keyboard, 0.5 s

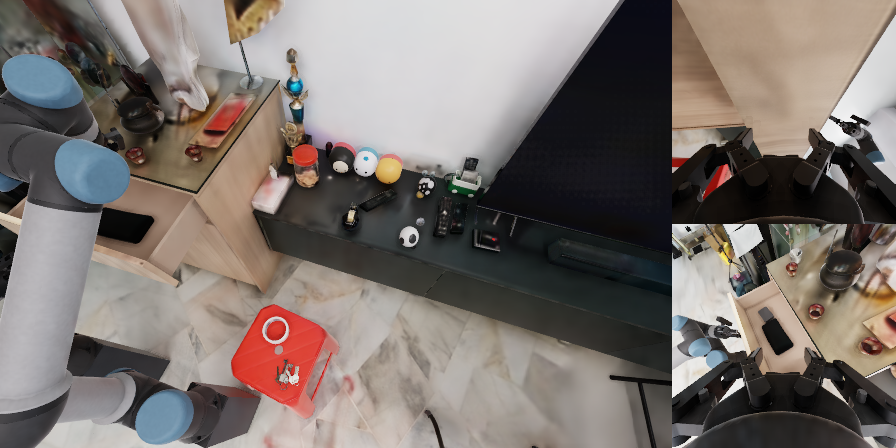R -554 480 464, -47 84 26, 68 15 71, 66. L -850 776 369, 80 -7 59, -3 -100 -8, 85. Camera 1122, 0 85 53, 100 0 0

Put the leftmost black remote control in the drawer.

R> d58 r38 s11 k2 q2 j3
